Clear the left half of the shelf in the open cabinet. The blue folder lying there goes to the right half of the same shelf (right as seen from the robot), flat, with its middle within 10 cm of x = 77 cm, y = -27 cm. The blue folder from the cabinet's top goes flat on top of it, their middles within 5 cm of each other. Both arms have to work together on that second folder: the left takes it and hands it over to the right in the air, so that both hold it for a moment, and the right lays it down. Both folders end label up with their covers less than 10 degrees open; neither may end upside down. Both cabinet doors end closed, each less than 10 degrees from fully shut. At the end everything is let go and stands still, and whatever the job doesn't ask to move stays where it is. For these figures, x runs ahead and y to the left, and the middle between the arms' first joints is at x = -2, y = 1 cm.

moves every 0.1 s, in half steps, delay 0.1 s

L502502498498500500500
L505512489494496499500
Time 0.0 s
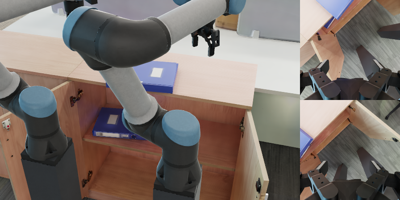C534 R546658558502600503553501415085 L426661593502600499553498415085

L512524477485492495500
L518536464477486494500
L525546451469482493500
L530552439461478494500
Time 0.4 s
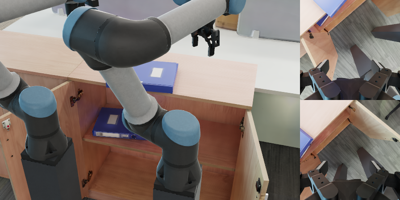C534 R546658558502600503553501415085 L429665589505599490558489419085

L533556428453472493500
L536554422447468493500
L540552418443462494500
L546544415439458494500
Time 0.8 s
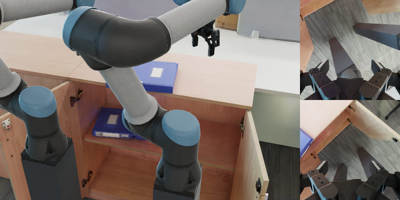C534 R546658558502600503553501415085 L436674576515592463570464438085

L550536417433454497500
L552526422430450499500
L555516430426448502500
L556508442424444504500
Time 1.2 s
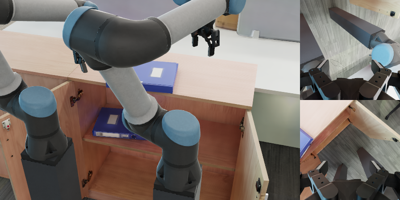C534 R546658558502600503553501415085 L447680560535566433582444487085

L556502458422442506500
L556498474422442508500
L553496491422442508500
L551496507422442508500
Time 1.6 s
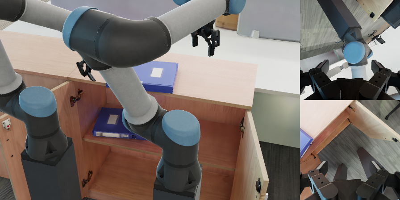C534 R546658558502600503553501415085 L456680555557536426579451537085

L543500524423442510500
L536506539423444510500
L529514547427448511500
L522520554431450509500
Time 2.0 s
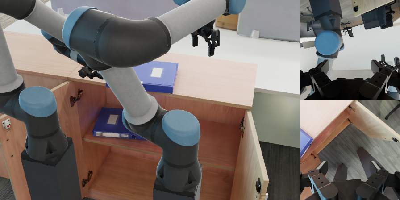C534 R546658558502600503553501415085 L465679560581507441559485579085

L512526557437452510500
L502530560441454508500
L496534557446460507500
L491536549452464505500
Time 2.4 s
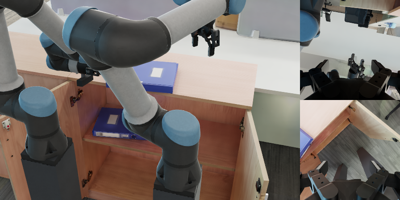C534 R546658558502600503553501415085 L467683571595493468532522592085

L490534543460470506500
L488530535468474505500
L489524525476482504500
L491518513484488502500
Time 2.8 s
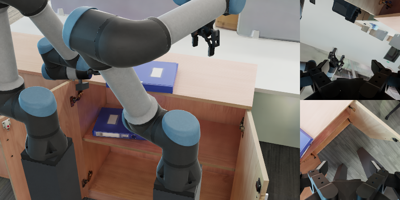C534 R546658558502600503553501415085 L466688579599491489514544589085

L496510504492496501500
L498506498
L498504496
L498504496
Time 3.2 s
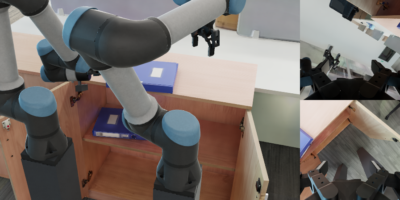C534 R546658558502600503553501415085 L465689580599491492511548587085

L498504498
hold
hold
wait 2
L503504510492494501460
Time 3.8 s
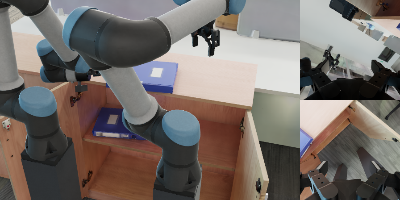C534 R546658558502600503553501415085 L465690580599491492511548587085

L508508521486490503460
L511512529482486504460
L510510523486490503460
L510508523486490503460
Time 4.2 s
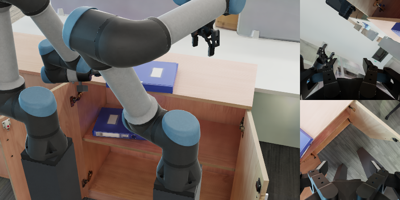C534 R546658558502600503553501415085 L466691584600492499505555583048

L511508525484490504460
L513510531482488504467
L510508523486490503483
L511508525486490503500
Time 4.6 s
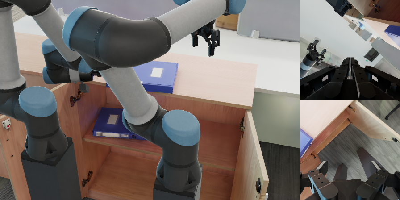C534 R546658558502600503553501415085 L468693588600495507498564577002

L511508527484490504500
L513510533482488504500
L512506523488490503500
L512506523488490503499
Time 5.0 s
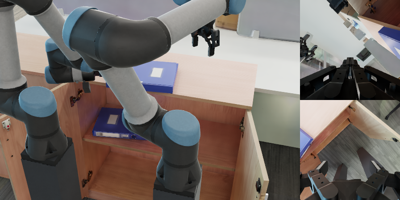C534 R546658558502600503553501415085 L470695593599499515490571569001

L513508527486490503499
L513510531482488504499
L511508525486490503499
L510506523486490503499
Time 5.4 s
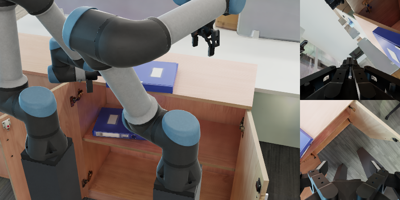C534 R546658558502600503553501415085 L472697598598503521484577561001

L511506527486488503499
L513508531482486504499
L511506525488490503499
L513506525486490503499
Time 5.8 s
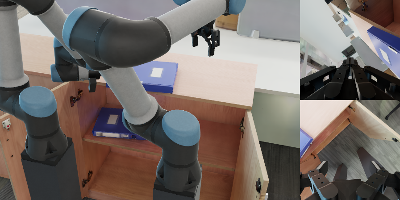C534 R546658558502600503553501415085 L473699602596508528478582552001

L513506527486490503499
L515508531482486504499
L510506523488490503499
L510508523486490503499
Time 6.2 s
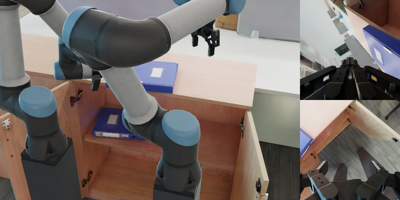C534 R546658558502600503553501415085 L475701607593514534472586542001

L511508527486490503499
L515510531482486504499
L513506525488490503499
L512506523488490503499
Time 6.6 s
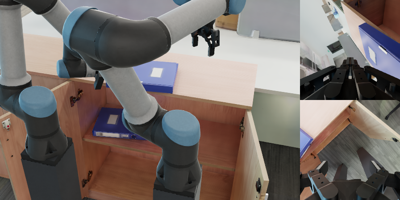C534 R546658558502600503553501415085 L477703611590519539467589532001

L511508527486488503499
L513510531482486504499
L511508525486488503499
L510508523488490503499
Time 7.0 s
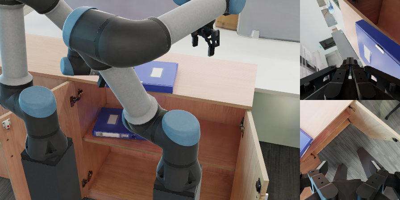C534 R546658558502600503553501415085 L478704615587524543464591522001

L513510525486488503499
L515510531484486504499
L512506523486488503499
L510508523488488503499
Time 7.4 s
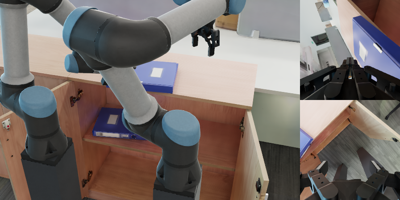C534 R546658558502600503553501415085 L480706620582531547460591509001

L511510525486488503499
L513512531484486504499
L512506523486488503499
L512508523488488503499
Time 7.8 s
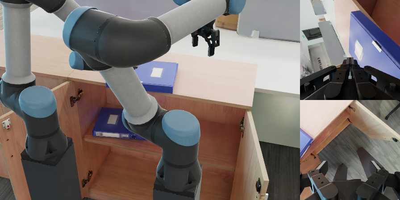C534 R546658558502600503553501415085 L481708624578537550458591499001

L513508525486488503499
L513512531484486506499
L512508523488488503499
L512508523488488503499
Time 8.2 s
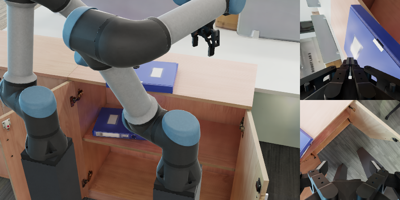C534 R546658558502600503553501415085 L483710629573544553456589488001

L512510523486486503499
L513512529482484506499
L510508521488488503499
L512508523488488503499
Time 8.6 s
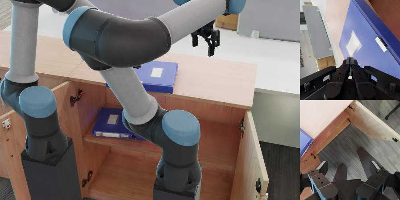C534 R546658558502600503553501415085 L485712633567550555455586476001

L512510523488486503499
L515512527486484505499
L510508523488488503499
L510508521488490503499
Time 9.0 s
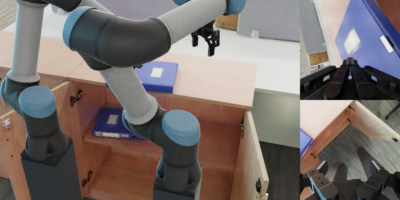C534 R546658558502600503553501415085 L487714637561556556456582465001

L510508519490490503499
L510508515492492503499
L507510509496494500499
L505514506
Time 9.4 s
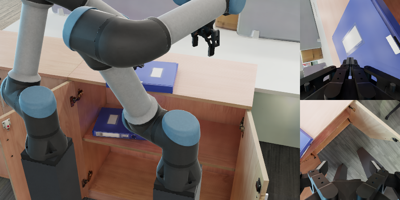C534 R546658558502600503553501415085 L488716640556561556456579458001

L503514506498498500499
L502512504
L502510502
L502510502
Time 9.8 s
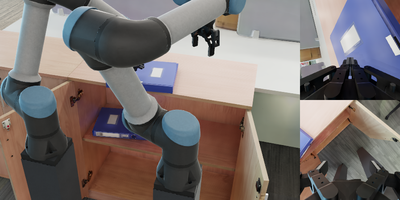C534 R546658558502600503553501415085 L488718641556562556457579456001

L502512500
L502512500
L502508500
L500508500
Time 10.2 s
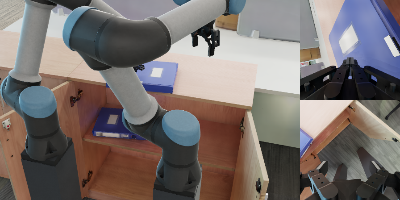C534 R546658558502600503553501415085 L488720641556562556457579456001

L500508500
L500508500
L500506502
L500506500
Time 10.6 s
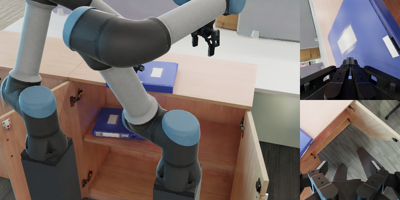C534 R546658558502600503553501415085 L488721641556562556457579456001

L500506500
L502506500
L502506500
L502506500
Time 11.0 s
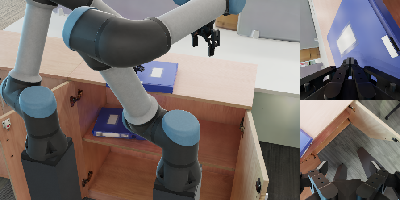C534 R546658558502600503553501415085 L488721641556562556457579456001

L500506500
L500508500
L500508500
L502508500
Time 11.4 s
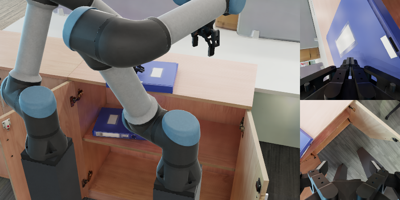C534 R546658558502600503553501415085 L488722641556561556457579456001

L502506500
L500506500
hold
hold
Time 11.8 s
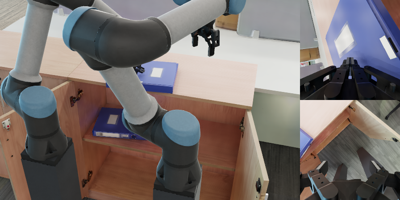C534 R546658558502600503553501415085 L488723641556562556457579456001

hold
hold
L500504500
L500504500
L500506500
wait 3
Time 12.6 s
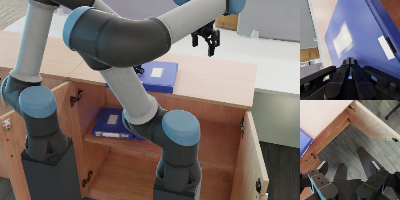C534 R546658558502600503553501415085 L488724641556562556457579456001

hold
hold
L500502500
L500504500
L500506500
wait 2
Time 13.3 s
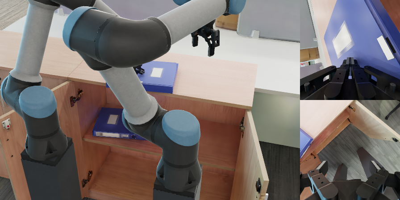C534 R546658558502600503553501415085 L488725641556562556457579456001

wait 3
L500502500
L500504500
L500506500
hold
hold
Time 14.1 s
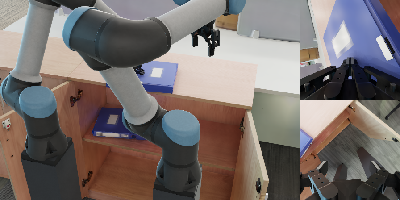C534 R546658558502600503553501415085 L488725641556561556457579456001

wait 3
L500504500
L500506500
L500506500
L500506498
L498506498
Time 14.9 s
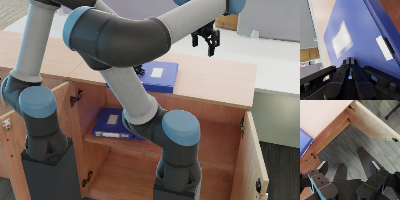C534 R546658558502600503553501415085 L489726641556561556457579456001

L498506498
L498506498
L498506498
L498506498
L498506498
L498506498
L498506498
L498506498
L498506498
L498506498
L498506498
L498506498
L497506492
L495506488
L492506479
L489506471
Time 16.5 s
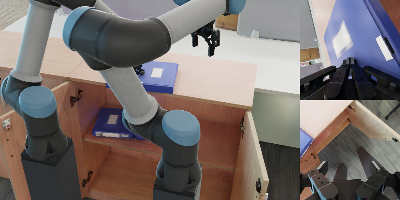C534 R546658558502600503553501415085 L488726640556561556457579457001

L488506463
L488506463
L488506463
L486506463
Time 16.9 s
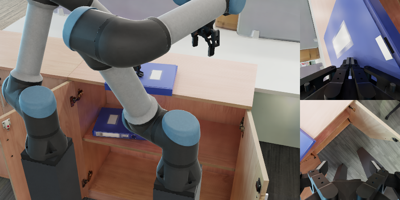C534 R546658558502600503553501415085 L487726635556561556457580457001

L486506461
L486506463
L492496477
L495486486
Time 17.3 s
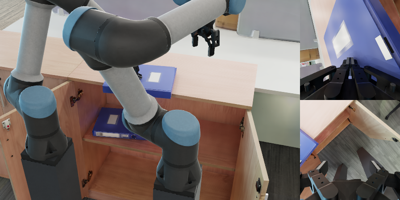C534 R546658558502600503553501415085 L485726629556561556457580457001

L493478491
L491472489
L491476489
L491474489
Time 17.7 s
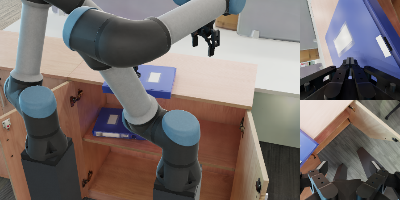C534 R546658558502600503553501415085 L484722627556562556457579456001

L489474487
L489474489
L487480489
L487482487
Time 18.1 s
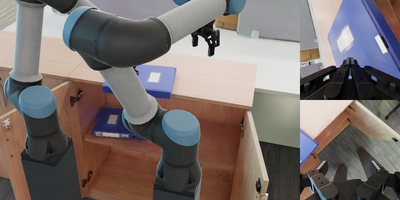C534 R546658558502600503553501415085 L482718626556562556457579456001

L480484484500502496540
L478486482499504494540
L476488480499504494540
L476488480500504496540
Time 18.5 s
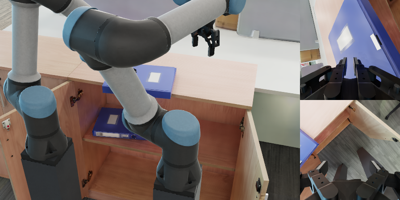C534 R546658558502600503553501415085 L478716622558561554458579457028

L476488480500502496540
L476488482500504496540
L476488482499504494531
L480488486500504496518
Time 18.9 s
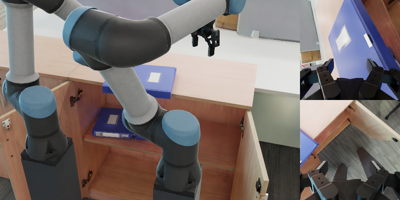C534 R546658558502600503553501415085 L473715618560560552458580457079

L478490486500502496506
L476492484500502496500
L472492483499504494500
L474492483501504494500
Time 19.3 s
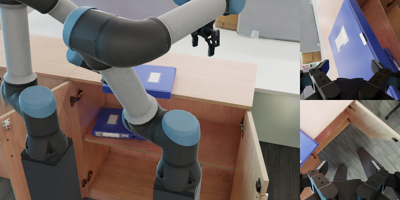C534 R546658558502600503553501415085 L469714616562559551459581457085

L483492490
L483494490502502496500
L479496488501504494500
L472496485501504494500
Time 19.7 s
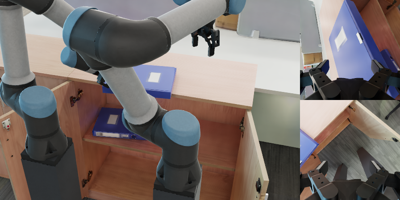C534 R546658558502600503553501415085 L465714613565557550461582458085

L479496490
L479498492504502496500
L475502492503504494500
L471504489505504491500
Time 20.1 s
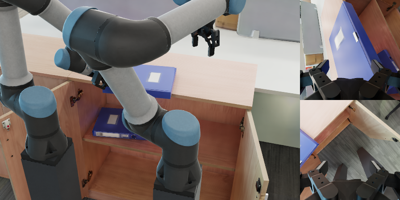C534 R546658558502600503553501415085 L460714611568554549462584460085

L479502492503504494500
L479504494506502495500
L478506496506504495500
L472510497505504493500
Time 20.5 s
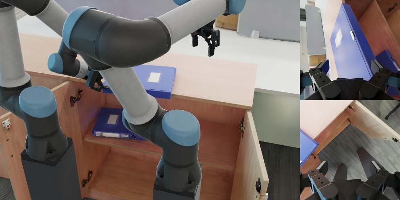C534 R546658558502600503553501415085 L456716610571550549464586464085

L472510497505504493500
L480508498504502496500
L482510498506502495500
L480512500508502495500
